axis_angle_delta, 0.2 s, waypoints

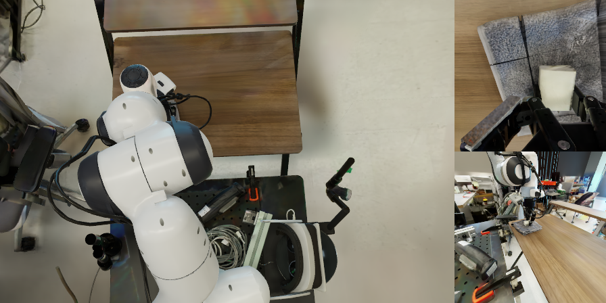R 528 183 41, 0 -1 -100, -2 100 -1, 38. Camera 99 -47 1297, 25 0 -97, -1 -100 -1

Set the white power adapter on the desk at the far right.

position: 0.5 -1.2 2.1; rotation: 0.00 0.98 -0.21 0.1; gripper: 0.0
